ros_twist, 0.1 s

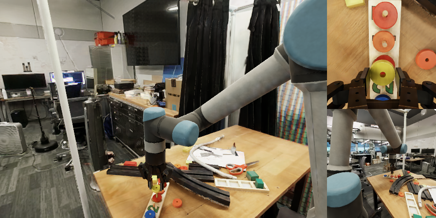R 475 204 77, 1 0 -100, -82 -57 -1, 34. Camera 31 547 524, 73 -64 -25, -66 -75 -2

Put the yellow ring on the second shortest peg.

twist: {linear: {x: -0.058, y: 0.079, z: -0.010}, angular: {x: 0.00, y: 0.00, z: 0.00}}
gripper: {position: 0.000}
